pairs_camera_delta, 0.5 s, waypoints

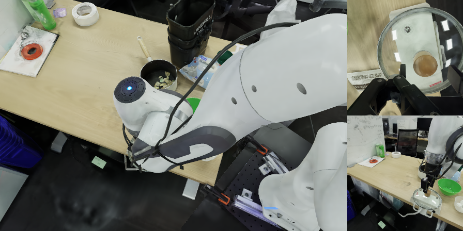R -87 95 769, 2 44 90, -56 74 -36, 62. Camera 865, -1 -44 -90

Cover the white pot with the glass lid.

position x=+1 y=+13 z=+25 rotation rx=-0.1 ry=-0.5 rz=+0.3 grip=-1
